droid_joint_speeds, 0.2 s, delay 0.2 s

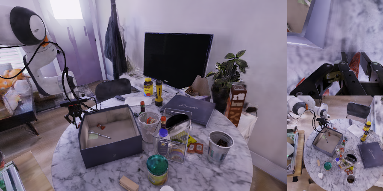R joints 38 46 7 -102 -18 125 -8, 397 349 17, -17 -38 -91, -91 43 0, 29. Camera 140 -434 571, 67 59 -45, 65 -76 -4

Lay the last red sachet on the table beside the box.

[-0.27, -0.82, 0.16, -0.79, 0.12, 0.59, -0.30, 0.33]
